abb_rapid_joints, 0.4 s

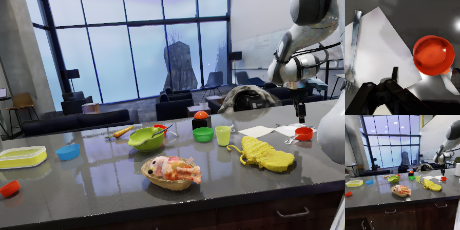R joints -44 20 -18 -110 -4 135 -83, 299 -571 95, -9 -16 -98, -43 89 -11, 73. Camera 27 492 425, 73 -64 -25, -67 -73 -11
MoveAbsJ [-43.5,19.6,-17.5,-110.3,-3.7,135.2,-82.9], vmax, fine, tool0;
g_MoveTo 72.7;

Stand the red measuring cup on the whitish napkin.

MoveAbsJ [-45.6,22.6,-16.7,-108.0,-0.7,136.8,-85.8], vmax, fine, tool0;
g_MoveTo 72.4;
